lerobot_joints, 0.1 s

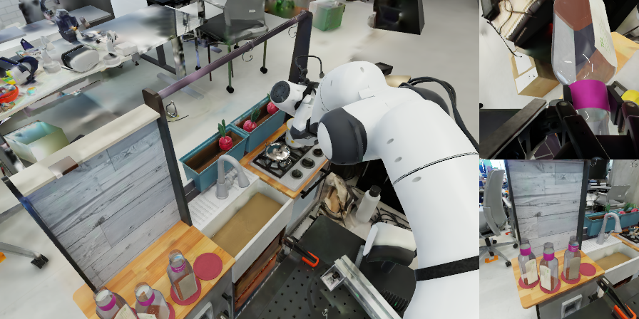R joints -34 70 -11 -61 -60 148 -22, 600 -618 186, 1 -75 -66, -57 54 -62, 39. Camera 153 295 919, 48 -52 -71, -74 -68 0
{"j1.pos": -33.8, "j2.pos": 69.8, "j3.pos": -11.0, "j4.pos": -60.9, "j5.pos": -59.8, "j6.pos": 147.9, "j7.pos": -21.9, "grip.pos": 44}

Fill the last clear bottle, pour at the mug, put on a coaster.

{"j1.pos": -29.0, "j2.pos": 76.2, "j3.pos": -18.8, "j4.pos": -53.7, "j5.pos": -67.2, "j6.pos": 148.6, "j7.pos": -13.2, "grip.pos": 0}
